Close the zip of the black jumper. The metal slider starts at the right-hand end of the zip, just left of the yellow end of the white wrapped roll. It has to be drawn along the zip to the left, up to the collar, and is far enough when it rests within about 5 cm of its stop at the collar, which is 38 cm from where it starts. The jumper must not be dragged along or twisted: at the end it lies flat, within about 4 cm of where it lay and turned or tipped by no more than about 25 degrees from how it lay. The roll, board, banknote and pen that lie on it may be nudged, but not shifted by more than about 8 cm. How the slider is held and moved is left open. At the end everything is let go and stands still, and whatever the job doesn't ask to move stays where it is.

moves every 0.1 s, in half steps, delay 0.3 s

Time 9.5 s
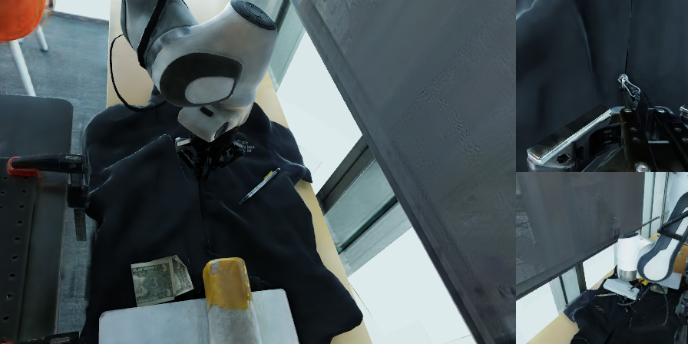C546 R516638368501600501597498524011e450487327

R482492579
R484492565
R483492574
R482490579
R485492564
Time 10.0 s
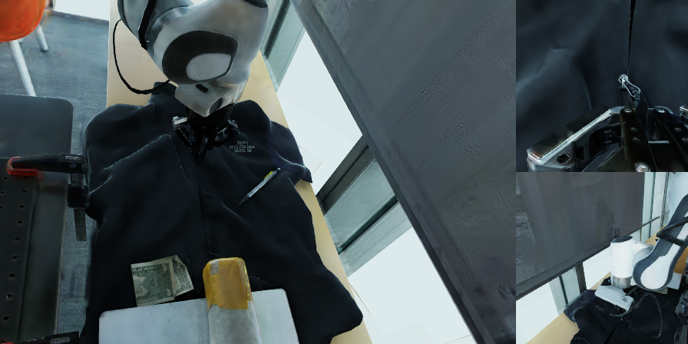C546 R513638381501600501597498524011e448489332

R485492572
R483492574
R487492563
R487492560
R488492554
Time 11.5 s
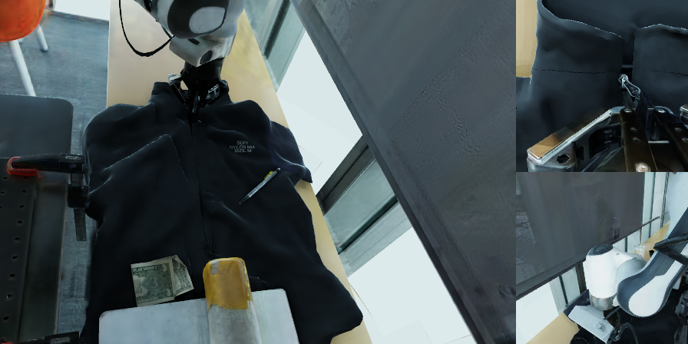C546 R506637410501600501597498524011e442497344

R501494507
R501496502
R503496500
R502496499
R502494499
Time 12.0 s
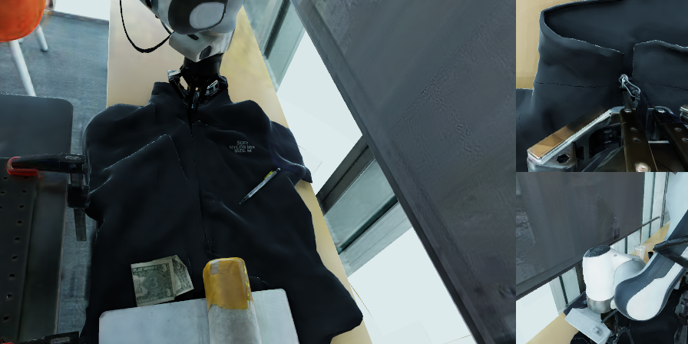C546 R505637412501600501597499524011e441498345

R502494499
R502496499
R502496499
hold
R502498499500502500529
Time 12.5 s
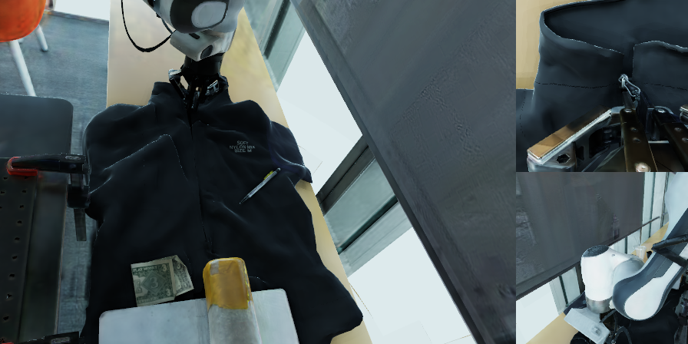C546 R505636412500600501597500524011e441498345

R502498499500502500529
R502494499500500500540
R497492497500498500535
R495470494498498501540
R492446494498498501535
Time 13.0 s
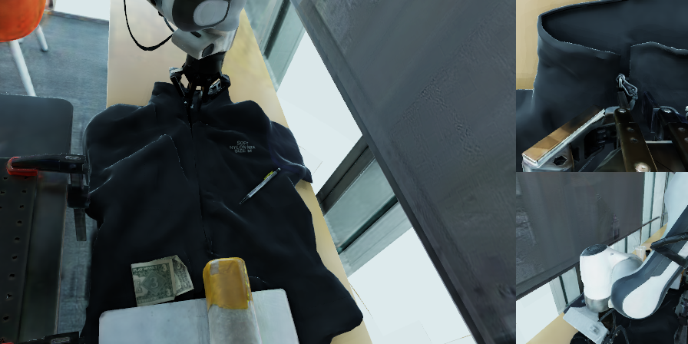C546 R506636413500600501597500523024e441498345

R491414492498498501540
R488390489498498501534
R484392484498498501526
R479404478497498503518
R476434474497498503509
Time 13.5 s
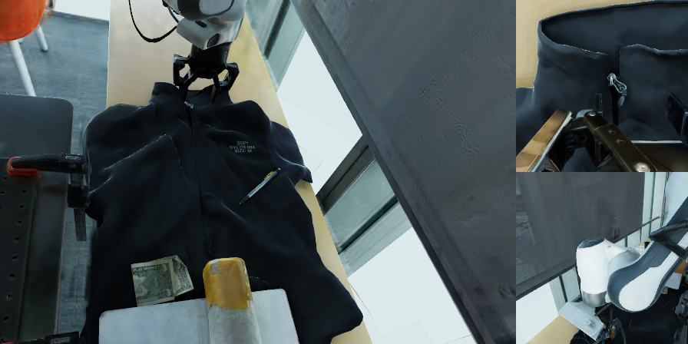C546 R508629415501600501597499523067e441495344

R474460472
R476482474
R477494475
R478498477
R481498480
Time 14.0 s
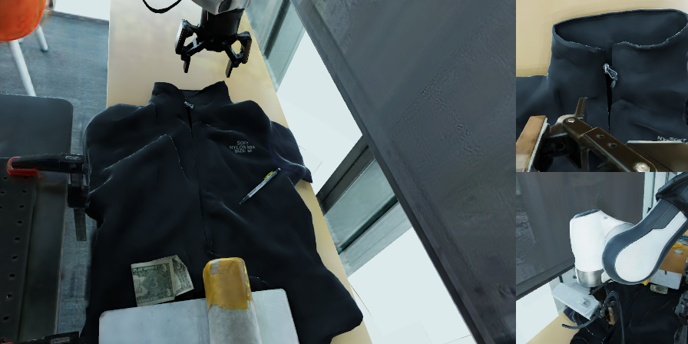C546 R508614415501600501597499523088e438487341

R481496480
R483496483
R487496487
R494498492
hold
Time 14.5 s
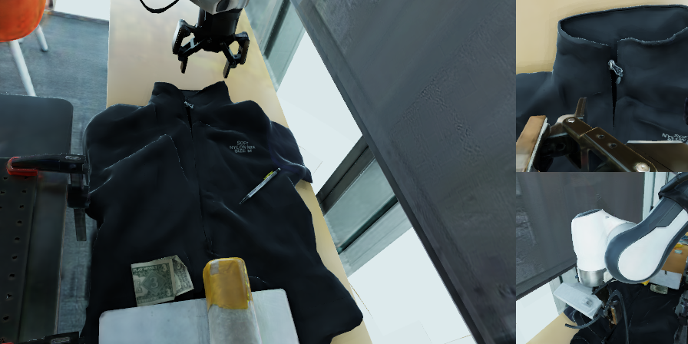C546 R507614414500600501597500523088e438485340

hold
R505504503
R507504505
R505504506
R505504506
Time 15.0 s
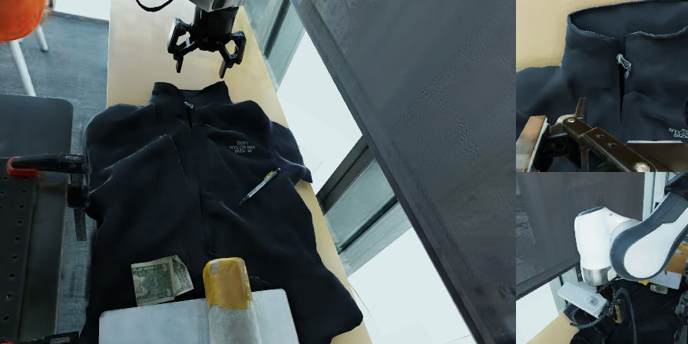C546 R505613412499600500597501523088e437483340

R504504505
R503504503
R503504503
R503504503
R503504503
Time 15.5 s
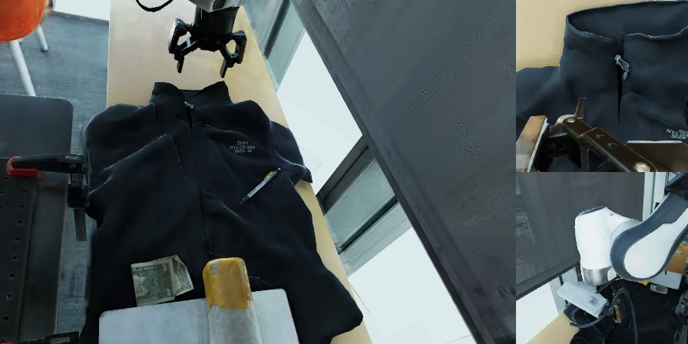C546 R505613412500600500597500524088e437483340

R503504503
R503504503
R503502503
hold
R503500503
R503498503
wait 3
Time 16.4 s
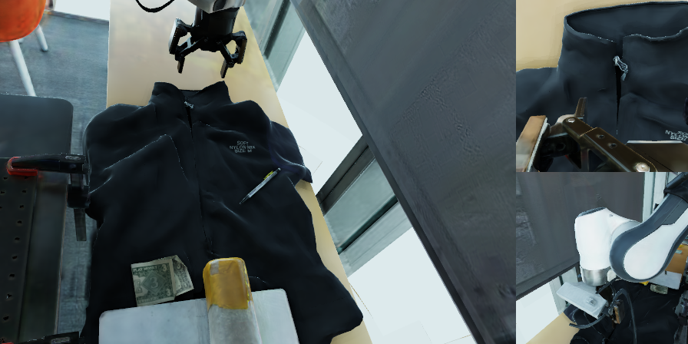C546 R506613412500600501597500524088e437484340

done
